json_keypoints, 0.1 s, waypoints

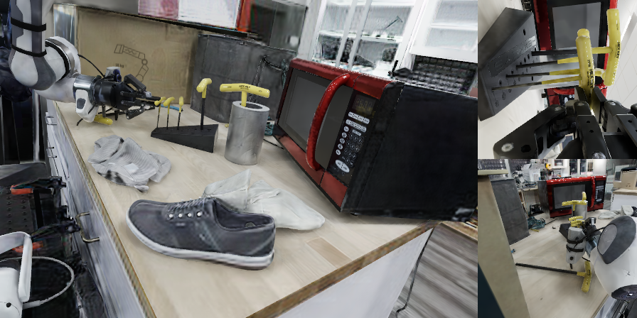R 468 142 106, 75 -66 2, -8 -6 99, 13. Camera 141 -653 306, 60 71 -37, 79 -59 17
{"arm": {"points": [378.2, 221.6, 103.7, 469.6, 143.3, 90.3, 466.9, 141.3, 122.6]}}

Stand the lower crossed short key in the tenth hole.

{"arm": {"points": [369.6, 221.1, 103.5, 460.9, 142.9, 96.2, 459.3, 141.8, 116.6]}}
